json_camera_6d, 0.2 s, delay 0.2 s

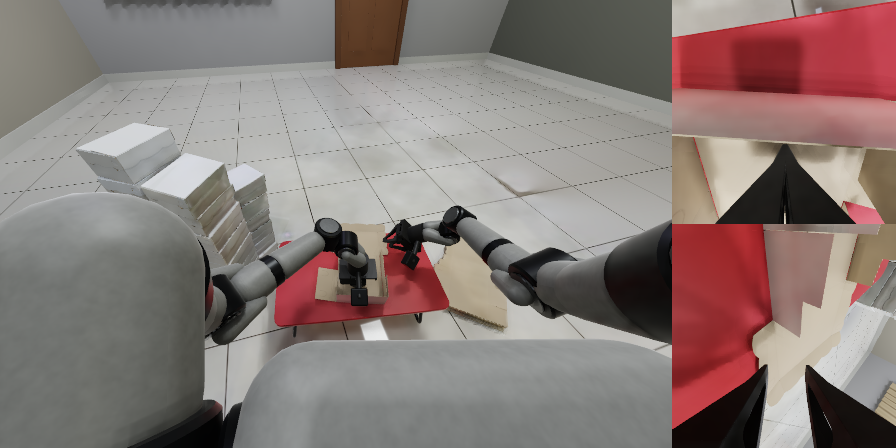R 177 61 787, -66 28 70, -71 -54 -45, 31. L 65 186 710, 5 72 69, -100 2 5, 0. Base. Camera 649, 0 -70 -71
{"right": {"position": [0.177, 0.061, 0.787], "rotation": [-0.253, 0.795, -0.552, -0.710, -0.540, -0.451], "gripper": 0.031}, "left": {"position": [0.065, 0.186, 0.710], "rotation": [-0.023, 0.694, -0.720, -0.998, 0.021, 0.053], "gripper": 0.000}, "base": [0.000, 0.000, 0.000]}

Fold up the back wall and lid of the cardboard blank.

{"right": {"position": [0.176, 0.062, 0.787], "rotation": [-0.253, 0.793, -0.554, -0.708, -0.542, -0.453], "gripper": 0.031}, "left": {"position": [0.061, 0.189, 0.705], "rotation": [-0.021, 0.688, -0.726, -0.999, 0.012, 0.040], "gripper": 0.000}, "base": [0.000, 0.000, 0.000]}
